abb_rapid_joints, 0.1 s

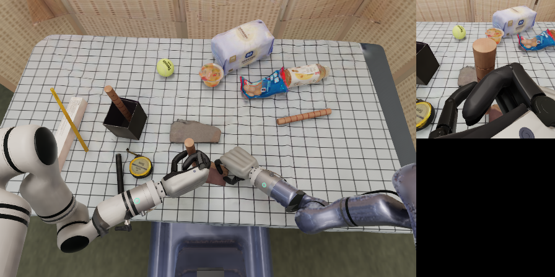R joints 45 -99 1 -83 -70 44 -6, 294 -36 7, -33 51 -80, 83 56 2, 11, tips -5 95 111, -20 108 139, -22 77 84, -37 81 73, -51 82 59. L joints -71 -95 34 -104 76 94 111, 323 55 168, 84 -2 -55, -2 -100 0, 22, tips -4 93 120, 16 115 145, 16 79 82, 31 83 70, 47 86 60. Camera 142 7 739, 36 1 -93, 1 -100 -1
T_ROB_R: MoveAbsJ [45.0,-99.3,1.0,-83.0,-69.5,44.5,-6.1], vmax, fine, tool0;
T_ROB_R: g_MoveTo 10.5;
T_ROB_R: Set_thumb [-5.5,95.4,111.3];
T_ROB_R: Set_index [-19.9,107.5,139.4];
T_ROB_R: Set_middle [-21.6,76.9,84.5];
T_ROB_R: Set_ring [-37.2,81.5,73.1];
T_ROB_R: Set_little [-51.0,81.7,58.8];
T_ROB_L: MoveAbsJ [-70.7,-95.3,34.4,-104.0,75.6,94.0,111.5], vmax, fine, tool0;
T_ROB_L: g_MoveTo 21.5;
T_ROB_L: Set_thumb [-4.1,92.7,119.9];
T_ROB_L: Set_index [16.2,114.7,144.7];
T_ROB_L: Set_middle [16.0,79.3,81.7];
T_ROB_L: Set_ring [31.4,83.4,70.3];
T_ROB_L: Set_little [47.1,86.4,59.8];

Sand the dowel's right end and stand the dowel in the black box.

T_ROB_R: MoveAbsJ [45.0,-99.2,0.8,-83.1,-69.2,44.2,-6.3], vmax, fine, tool0;
T_ROB_L: MoveAbsJ [-69.4,-91.4,34.2,-108.3,73.8,96.0,112.1], vmax, fine, tool0;
T_ROB_L: g_MoveTo 0.0;
T_ROB_L: Set_thumb [-4.0,92.7,120.0];
T_ROB_L: Set_index [16.2,115.0,144.8];
